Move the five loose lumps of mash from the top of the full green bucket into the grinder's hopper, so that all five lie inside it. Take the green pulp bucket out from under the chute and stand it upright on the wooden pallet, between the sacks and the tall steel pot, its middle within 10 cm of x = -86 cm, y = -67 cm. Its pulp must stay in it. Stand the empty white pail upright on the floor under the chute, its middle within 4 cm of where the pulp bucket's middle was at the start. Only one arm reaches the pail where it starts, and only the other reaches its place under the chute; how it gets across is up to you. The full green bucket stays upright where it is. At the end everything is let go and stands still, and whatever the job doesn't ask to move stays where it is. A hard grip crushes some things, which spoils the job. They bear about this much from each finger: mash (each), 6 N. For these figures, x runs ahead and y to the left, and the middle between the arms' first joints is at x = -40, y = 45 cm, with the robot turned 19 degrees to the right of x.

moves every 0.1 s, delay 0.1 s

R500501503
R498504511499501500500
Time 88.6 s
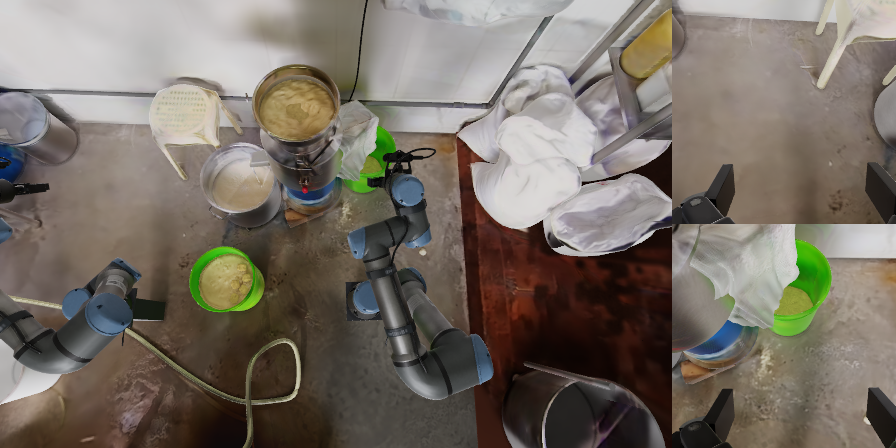C573 R546771370498588548600502501088 L251770364497588547600501505088

R496508524498502501500
R495514538497503502500
R496519550497504503500
R498528560496504503500
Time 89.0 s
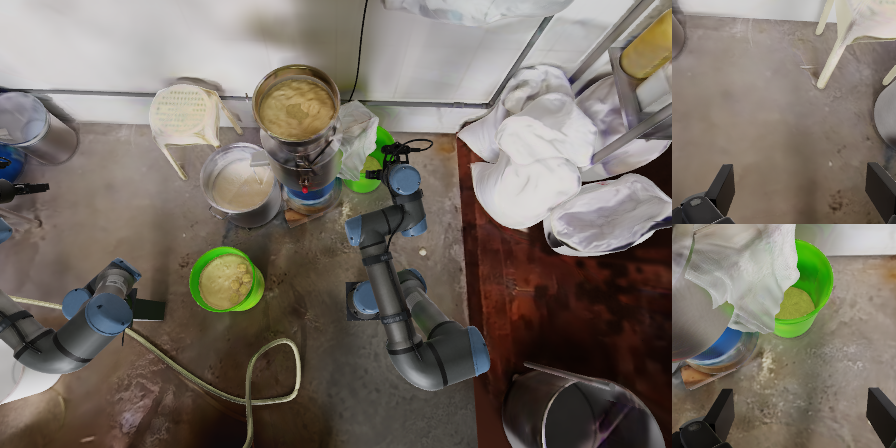C573 R545774379498589546600503498088 L251770364497588547600501505088

R500538568495505504500
R505549573494505504500
R510560576494506505500
R517571576494507505500
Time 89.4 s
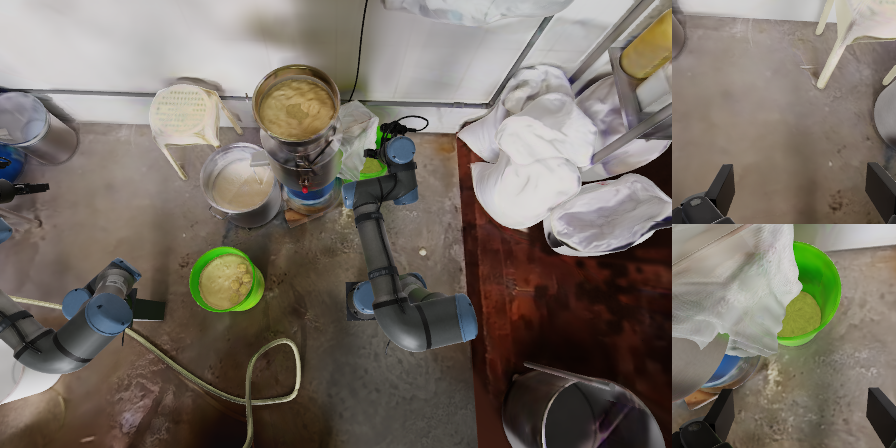C573 R546792407496592539599508491088 L251770364497588547600501505088

R523581574495507505500
R528590568495507505500
R532597561495507506500
R536601551495507506500
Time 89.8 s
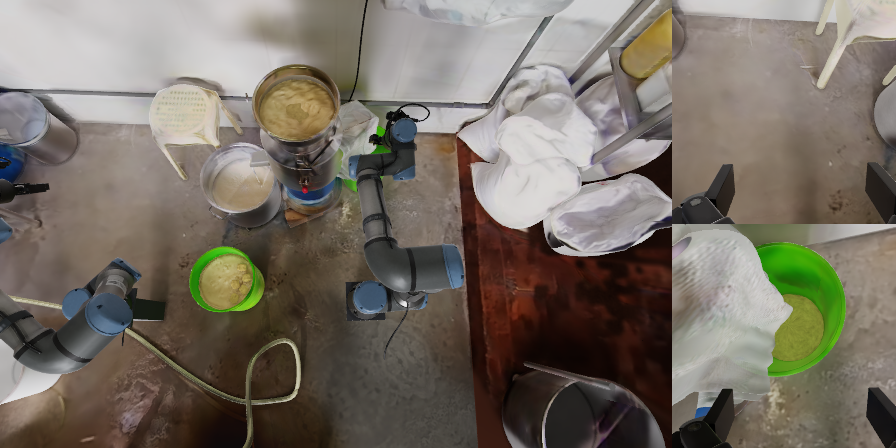C573 R554819429494594534598513482088 L251770364497588547600501505088

R537601541495507506500
R537598530496506505500
R534592521496506505500
R530582513497505505500
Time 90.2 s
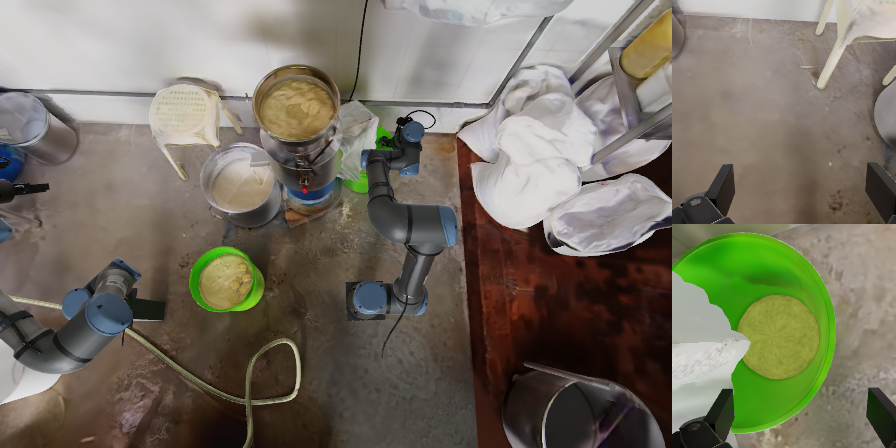C573 R567855443490595529595519473088 L251770364497588547600501505088

R525568508498504504500
R519551504499503503500
R511531502
R505514501
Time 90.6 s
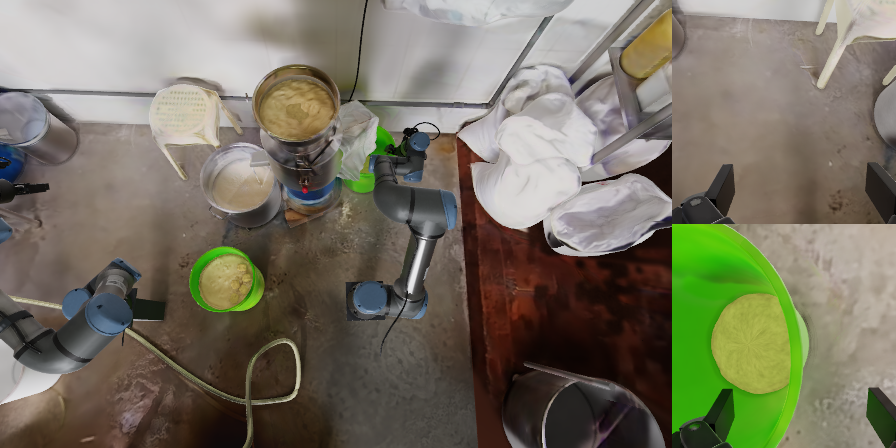C573 R575878446487595527592522468088 L251770364497588547600501505088

R501504501
hold
hold
hold
R498505503499500498472
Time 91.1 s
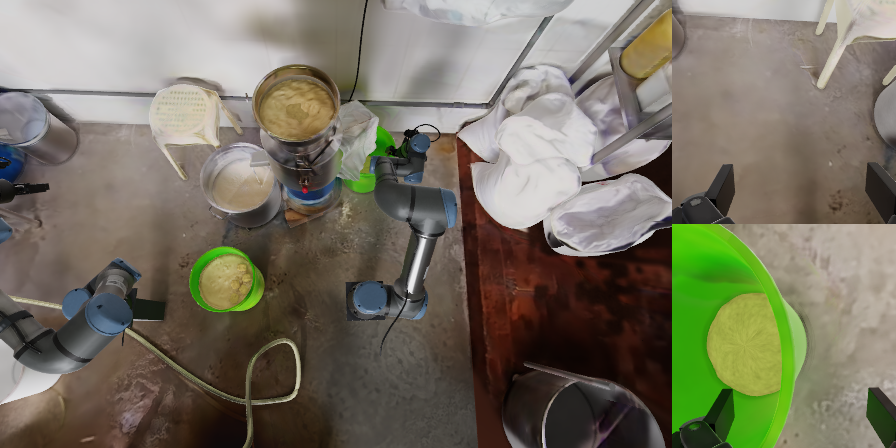C573 R576880446486595527592522468088 L251770364497588547600501505088

R497510505498500496472
R496515506497500494473
R496516505498500494490
R496515504498500494500
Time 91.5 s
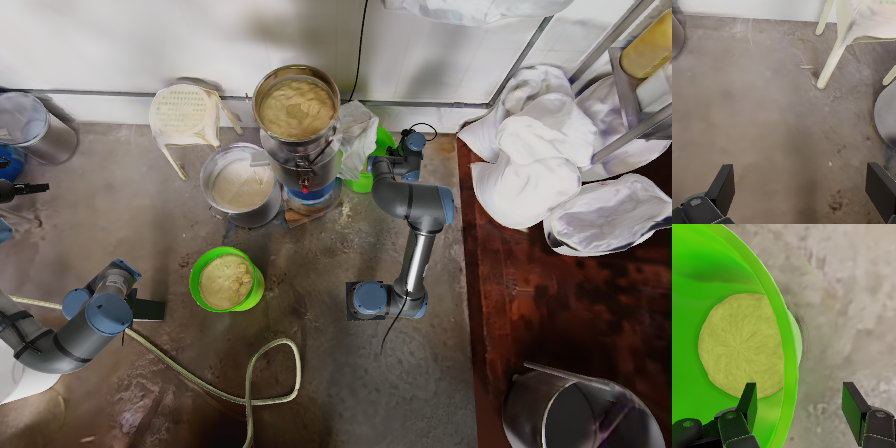C573 R575885448492597525593516467060 L251770364497588547600501505088

R496513504498500495500
R498512503498501497473
R498511503499501498473
R499511503500500499474
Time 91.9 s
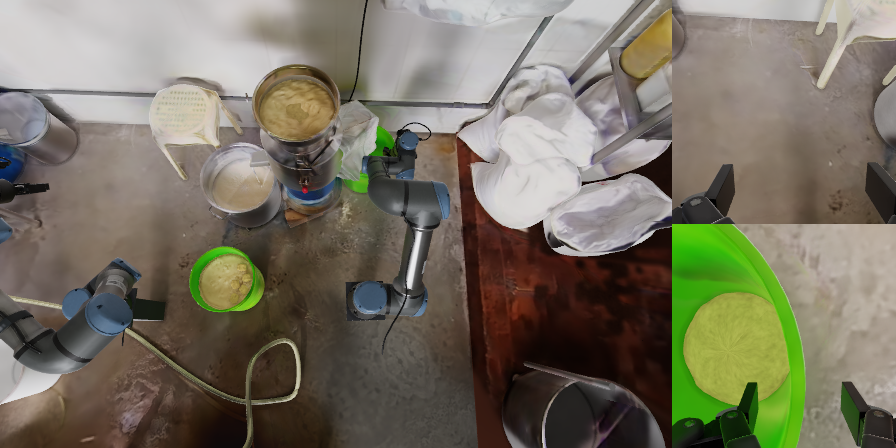C573 R574889449496597523594511467050 L251770364497588547600501505088

R499510503500500499491
R500509503
R500508502
R499507502
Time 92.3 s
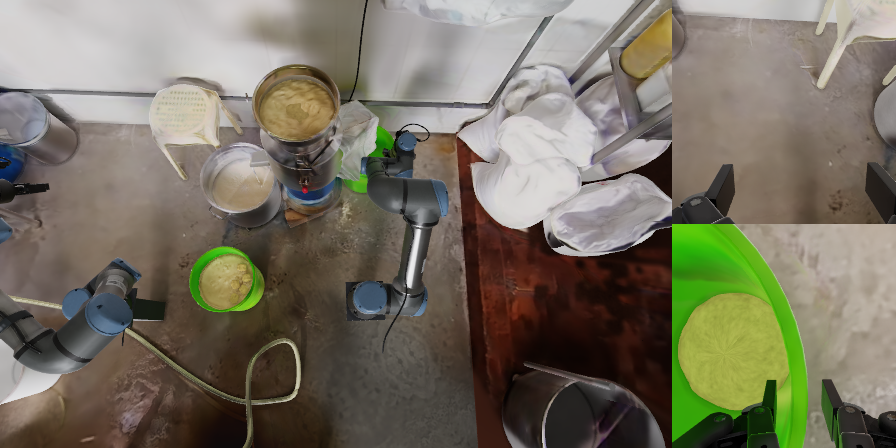C573 R574892450497597523594510466033 L251770364497588547600501505088

R499507502500500499500
R500506502
R500505502
R500504501
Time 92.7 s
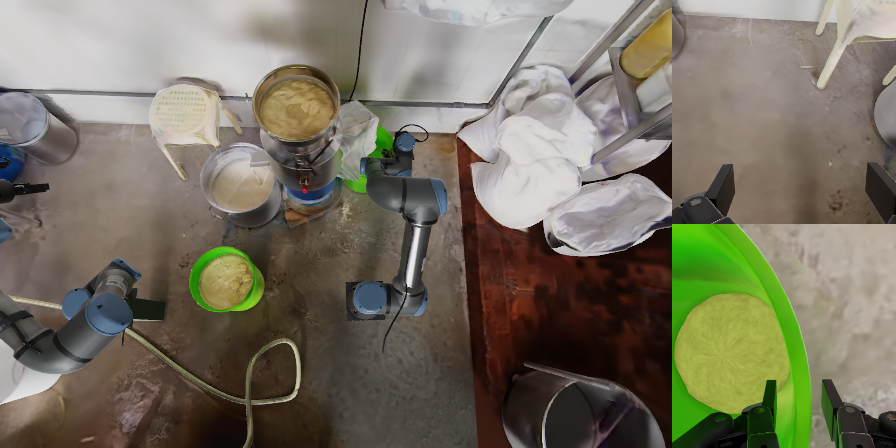C573 R573895450498597523594510466033 L251770364497588547600501505088

R500504501
R500504501
R500504501500500499500
R499503501
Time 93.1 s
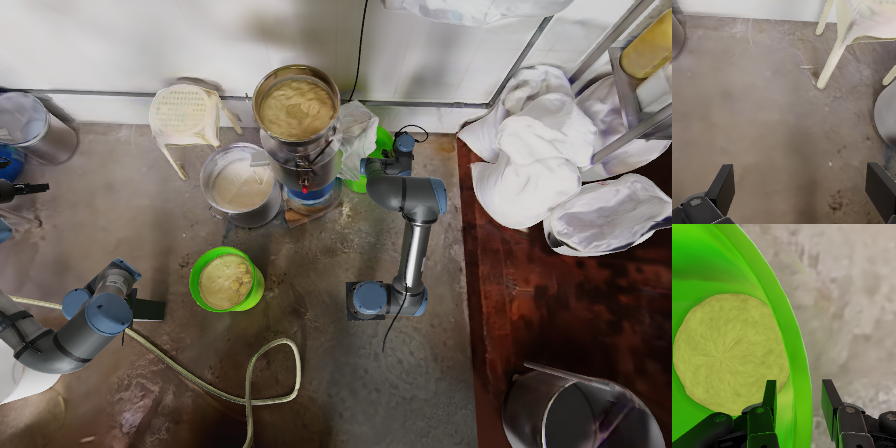C573 R573896451498597523594510466033 L251770364497588547600501505088

R499503501
R500503500
R500503501
R500502501
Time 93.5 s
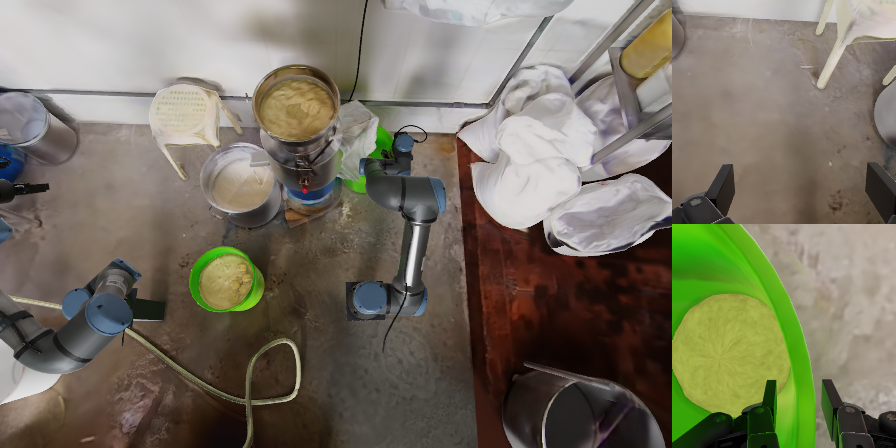C573 R573897451499597523594509467033 L251770364497588547600501505088

R500503501
R500503501
R500503501
R500502501
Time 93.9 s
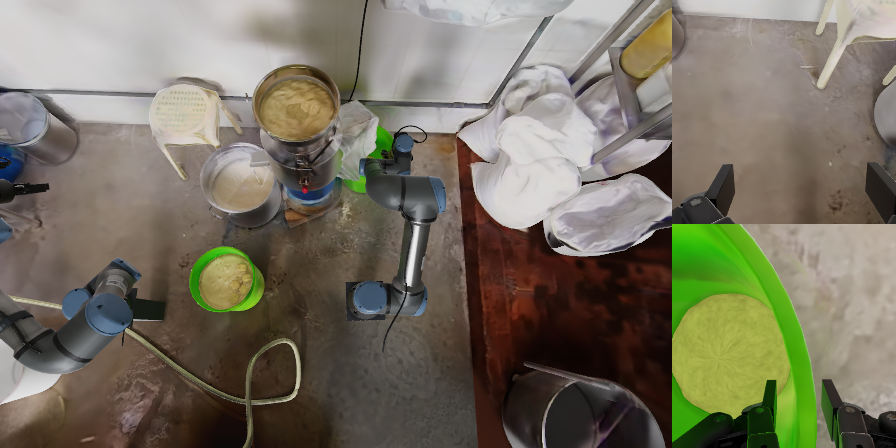C573 R573898451499597523594509467033 L251770364497588547600501505088

R500502500
R500502501
R500502501
R500502501499500500468
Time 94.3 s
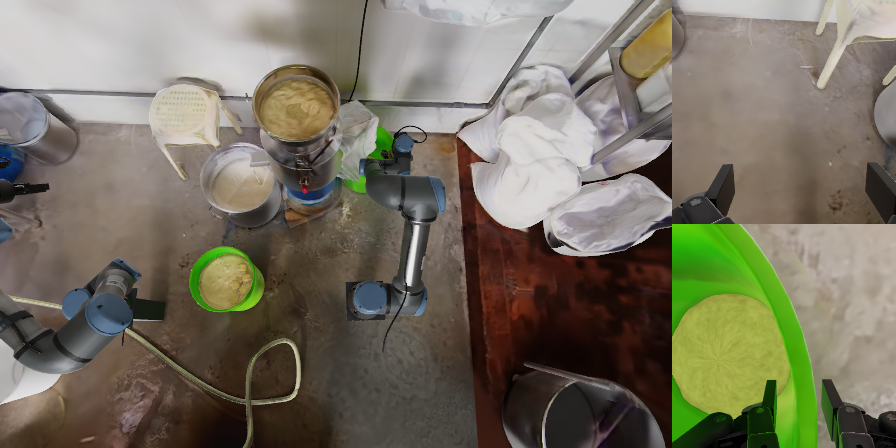C573 R573899451499597523594509467033 L251770364497588547600501505088

R500501500499500500468
R500500500500500500470
R501500499500500500486
R501500499500500500488
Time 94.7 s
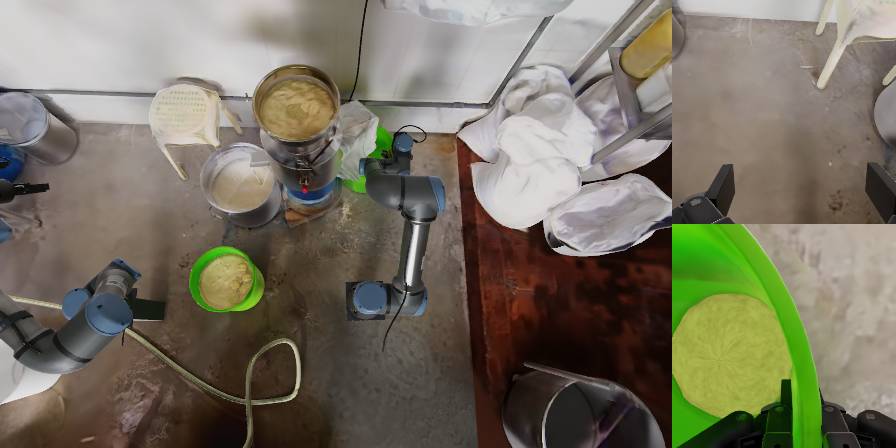C573 R573899452498597522594509467012 L251770364497588547600501505088

R501500499500500500488
R501500499500500499488
hold
hold
hold
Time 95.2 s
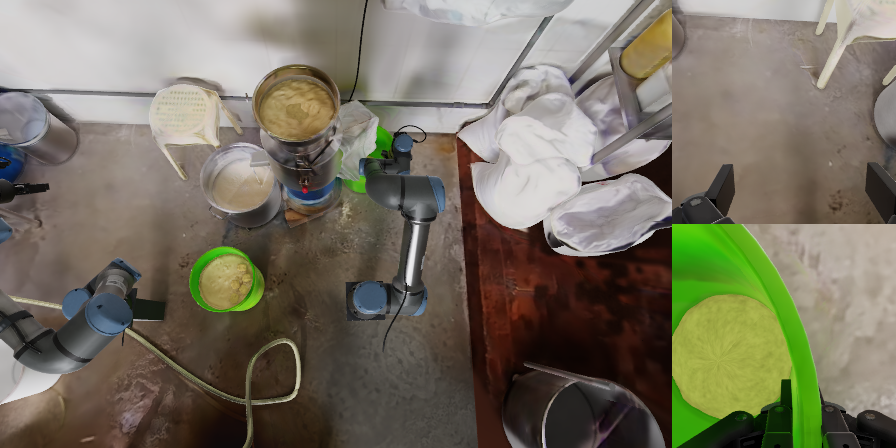C573 R573899452499597522594509467012 L251770364497588547600501505088

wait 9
R500499498
R500498499
R500497499
R500497499
R500496500
R500495500
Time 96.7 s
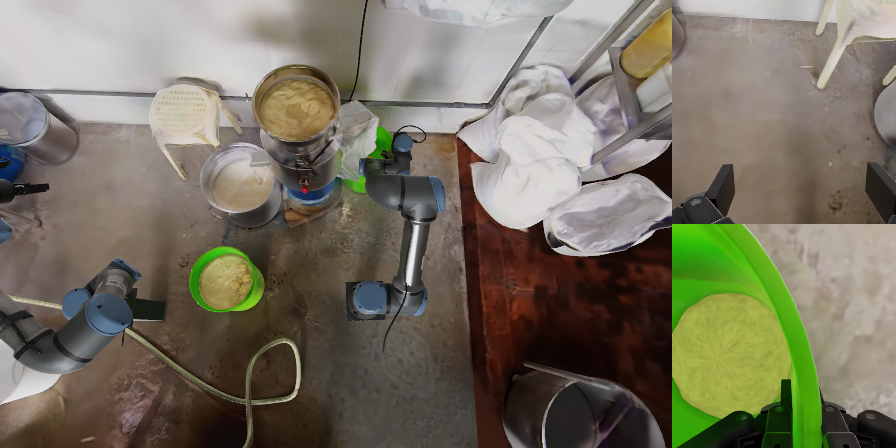C573 R573899451499598522594508466013 L251770364497588547600501505088

R500494501
R500493501
R500492502
R501491502
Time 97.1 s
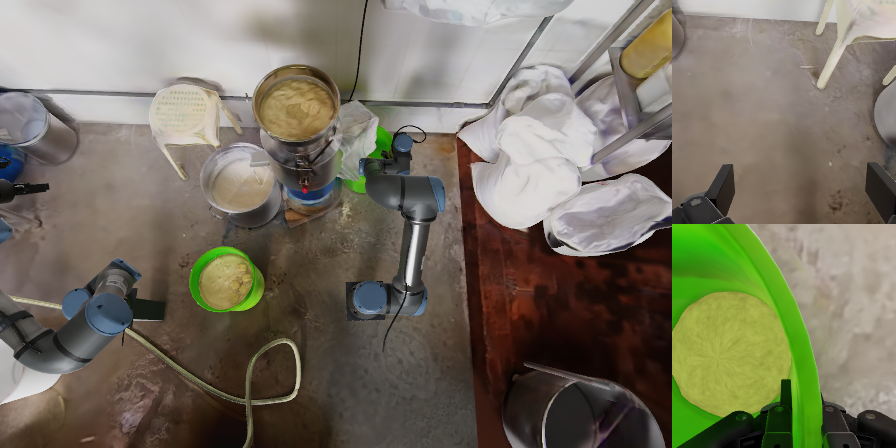C573 R573899451499598521594508466013 L251770364497588547600501505088

R501491502
R502491502
R503492502
R504493502
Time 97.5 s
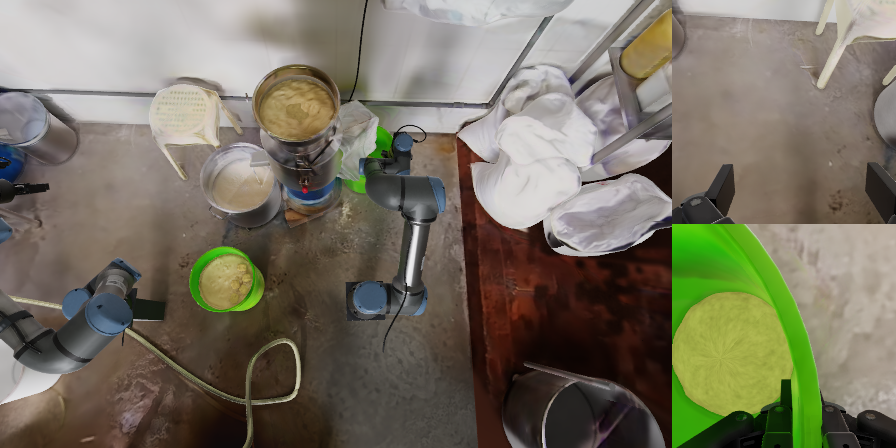C573 R573898451499598521594508467013 L251770364497588547600501505088

R505494502
R505493502
R506493501
R506493501
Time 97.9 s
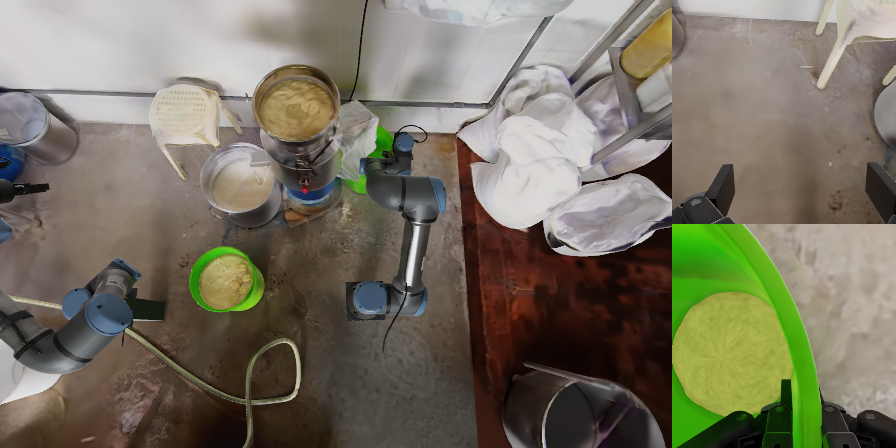C573 R574897450499598521594508467012 L251770364497588547600501505088

R507493501
R500500500500500500490
R500500500
hold
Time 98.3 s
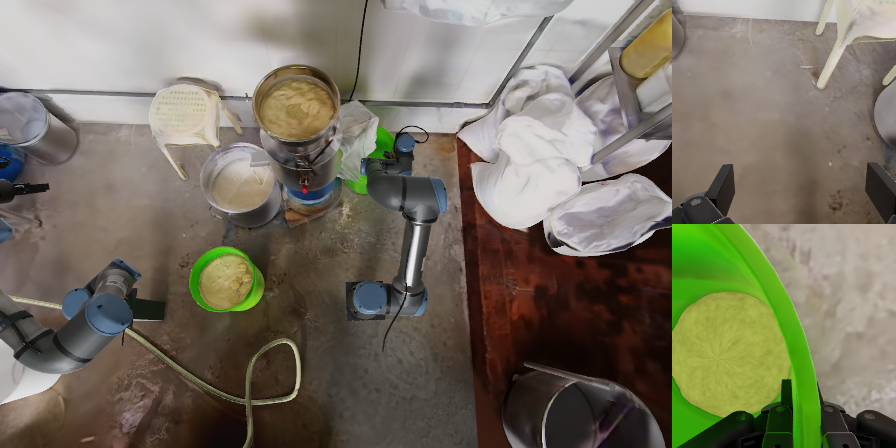C573 R575898450500598521594507466012 L251770364497588547600501505088

hold
hold
hold
R499500500500500500535
R499500500500500500535
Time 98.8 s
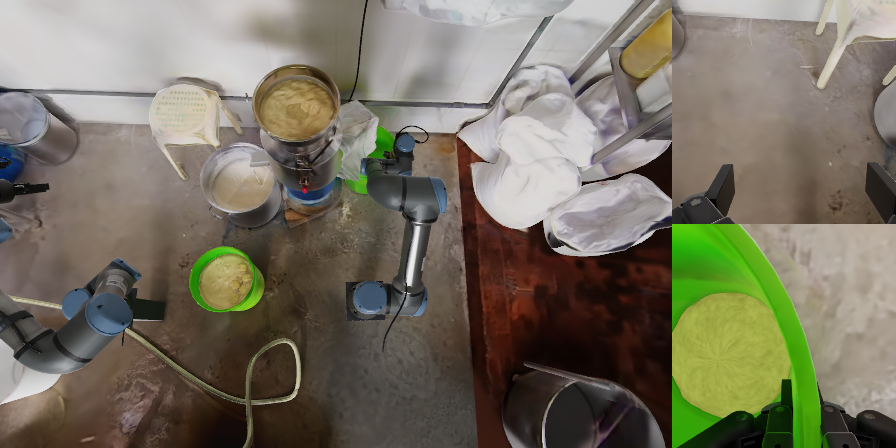C573 R575898450500598521594507466012 L251770364497588547600501505088

R499500500500500500535
R500500500500500500522
R500499500500500500509
hold
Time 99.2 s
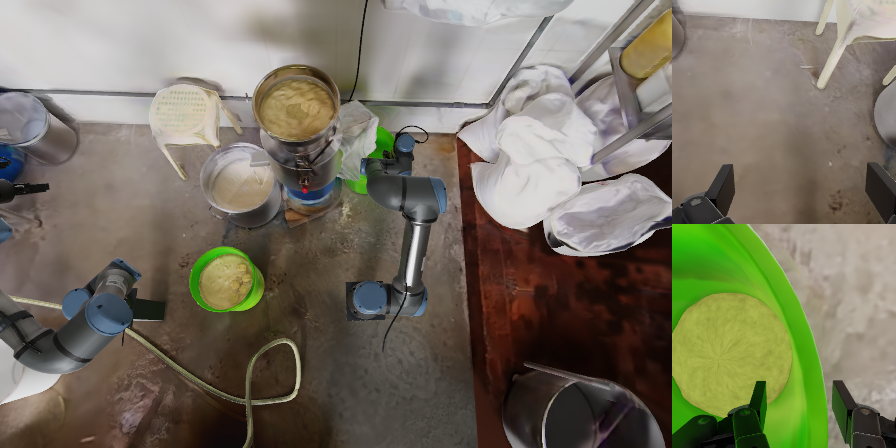C573 R575898450500598521594507466047 L251770364497588547600501505088

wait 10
R501501500
R501502500
R502503500
R502503500501500501500
R503504499
R502504499
R501504498500500500460
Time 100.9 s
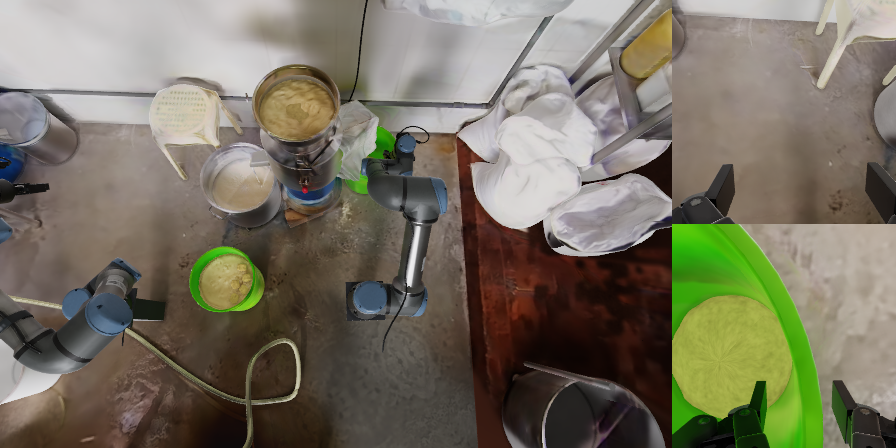C573 R576898450499597522594509466047 L251770364497588547600501505088

R500503499500500500460
R500503499500500500460
R501502499500500500472
R501502499500500500489
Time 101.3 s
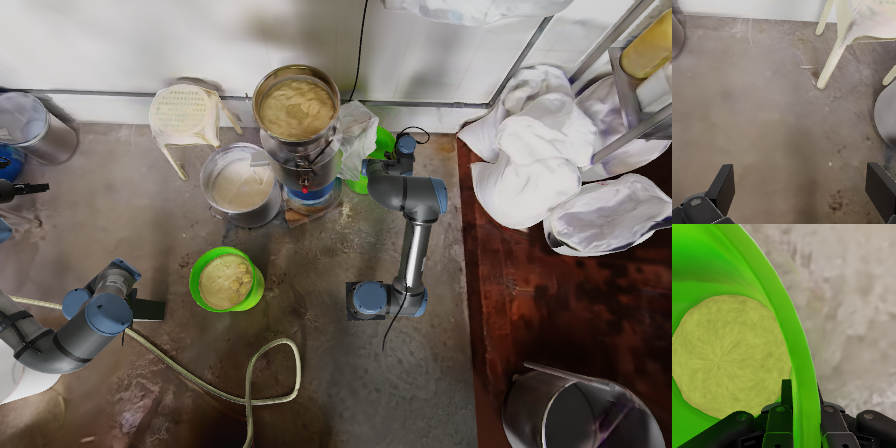C573 R576899450499597522594509466012 L251770364497588547600501505088

R500502499500499500489
R500502499500499500489
R501502499
R501502499
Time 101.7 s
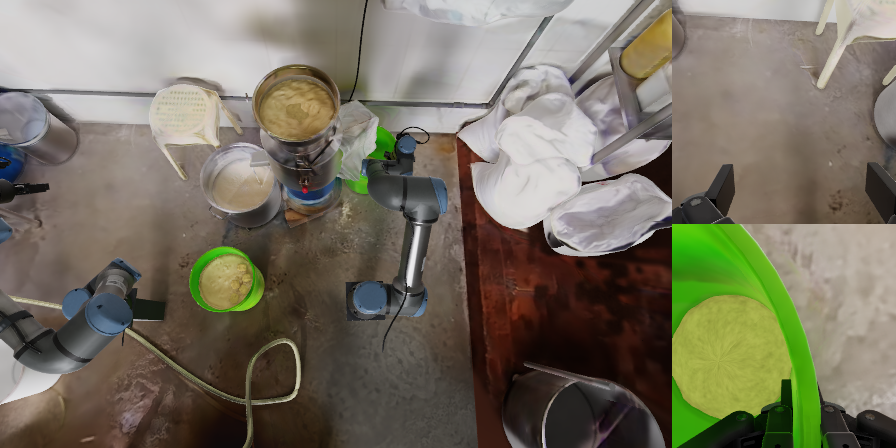C573 R576899450499597523594509467012 L251770364497588547600501505088

R501502499
R501502499
R501502499
R501502499
R501502499
R501502499
R501502499
R501502499
R501502499
R501502499
R500502499
R500501499
R500500499
R500499499
R500498499
R500497500
R500496500
R500495501500500499490
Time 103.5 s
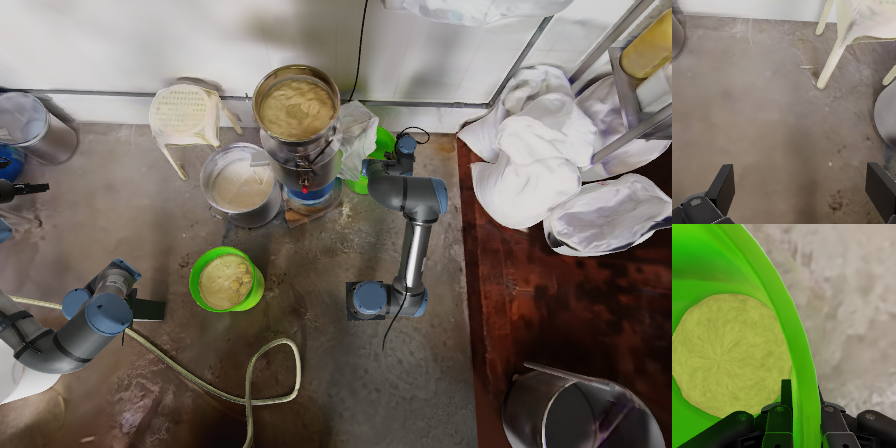C573 R576899449499598522594509467012 L251770364497588547600501505088

R500494501
R501494502
R502493502
R502493503
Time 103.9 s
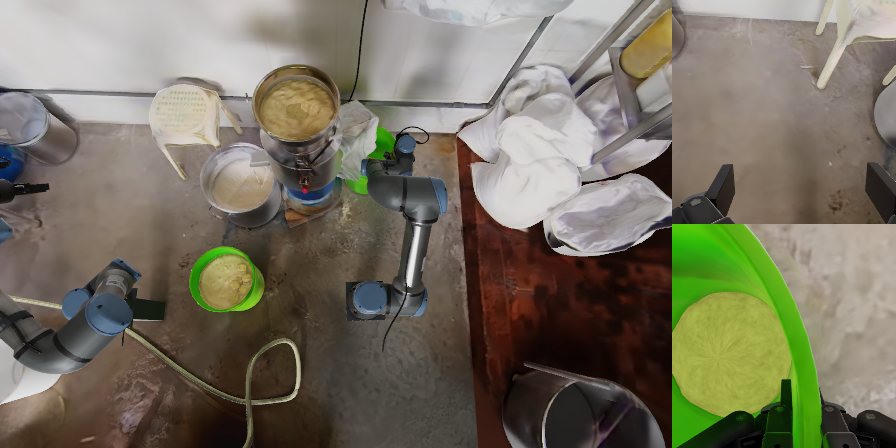C573 R576898449499598521594508467012 L251770364497588547600501505088

R502492503
R502493503
R504493503
R505494502
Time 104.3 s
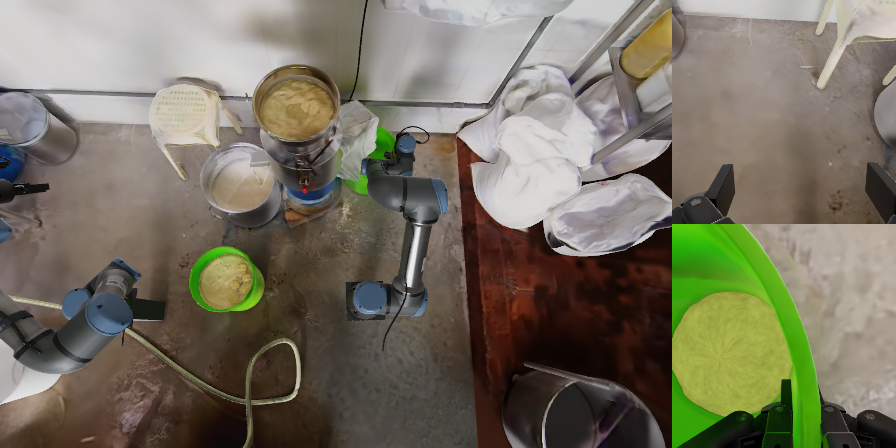C573 R576898449499598521594508467012 L251770364497588547600501505088

R507494502
R506494502
R507494502
R506494503
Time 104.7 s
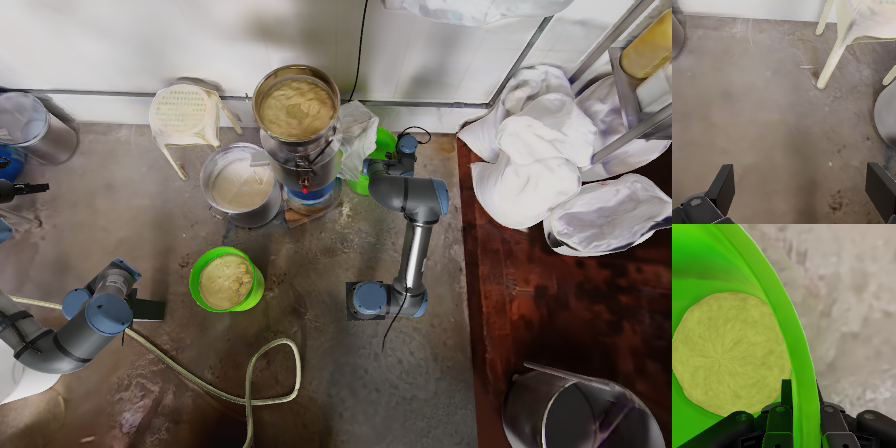C573 R578897448499598521594508467012 L251770364497588547600501505088

R507494502
R506494503
R506494503
R506494503
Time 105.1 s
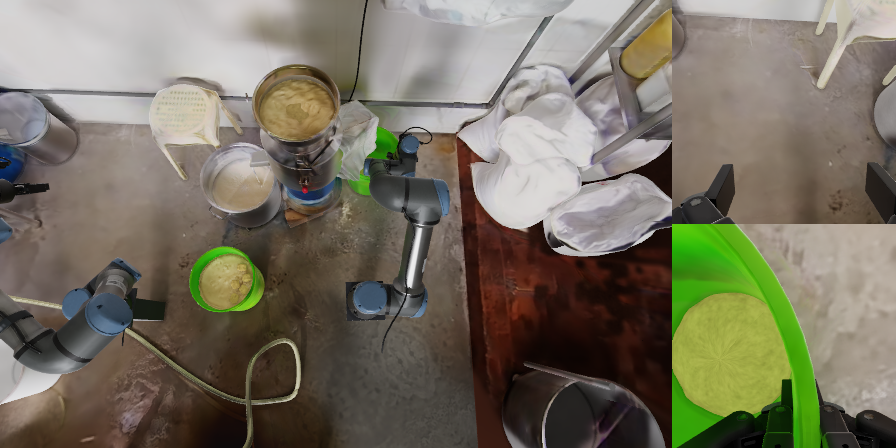C573 R579897448499598521594508467012 L251770364497588547600501505088

R507494502501500499490
R507494502
R507494503
R507494503
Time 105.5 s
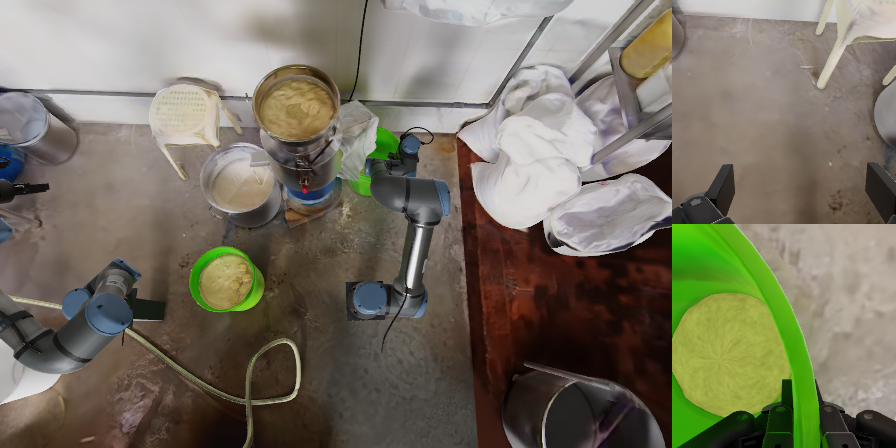C573 R581897447500598521594507467011 L251770364497588547600501505088

R507493503
R507494502
R507494502
R507494503
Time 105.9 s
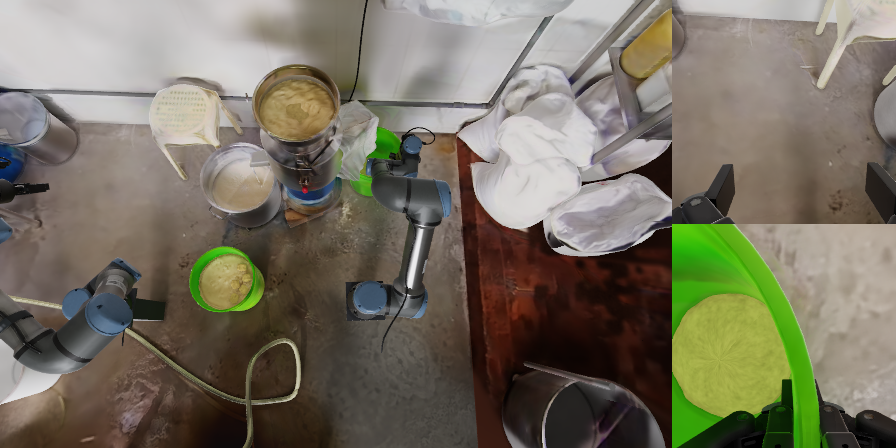C573 R583897447500598521594507467011 L251770364497588547600501505088

R506494503
R507494503
R507494503
R507494502
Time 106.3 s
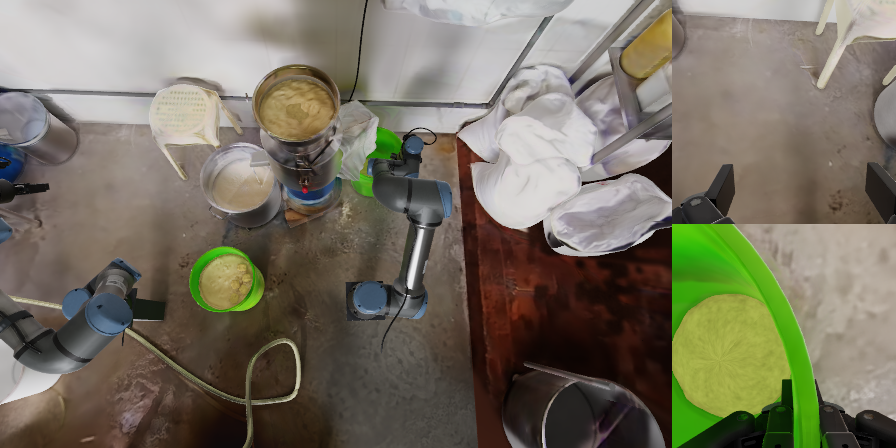C573 R584897447500598521594507467011 L251770364497588547600501505088

R507494503
R507494502
R507494502
R506493503
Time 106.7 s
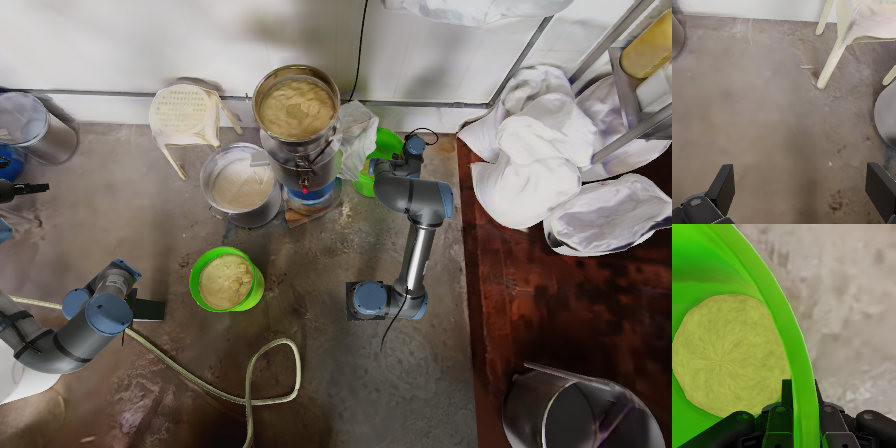C573 R586897446500598521594507467011 L251770364497588547600501505088

R506493503
R507493503
R507493503
R507493503501501499490
